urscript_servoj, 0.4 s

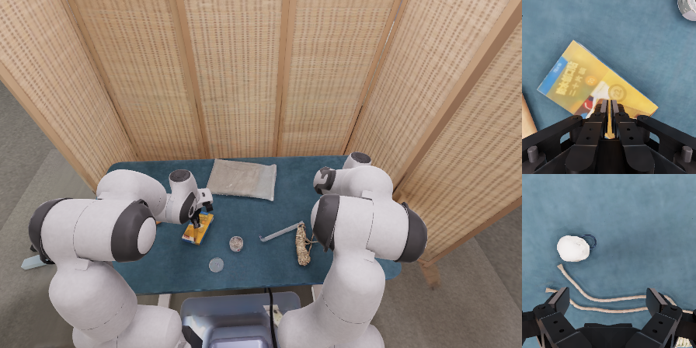R joints -7 15 -10 -127 4 141 37, 527 -401 113, -1 0 -100, -98 19 1, 85. L joints 0 6 -4 -148 1 154 16, 444 210 77, 0 -1 -100, -92 -39 0, 5. Camera -113 -68 1098, 64 1 -77, 4 -100 2
servoj([-0.1148, 0.2619, -0.1658, -2.2174, 0.0724, 2.4685, 0.6501]) # right
rq_move(0) # right
servoj([-0.0054, 0.1050, -0.0771, -2.5834, 0.0108, 2.6899, 0.2855]) # left
rq_move(241) # left

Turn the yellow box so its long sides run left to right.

servoj([-0.1493, 0.4460, -0.1631, -2.0454, 0.1133, 2.4758, 0.6296]) # right
rq_move(15) # right
servoj([0.0000, 0.1973, -0.0195, -2.4460, 0.0024, 2.6422, 0.0469]) # left
rq_move(255) # left
